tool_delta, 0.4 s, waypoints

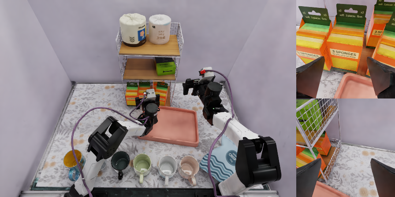R 235 601 606, -21 5 98, 98 0 21, 90. L -17 736 611, -20 0 98, 98 1 20, 82. Camera 862, 0 77 64, 100 0 0

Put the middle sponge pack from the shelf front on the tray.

L495501527499499501499
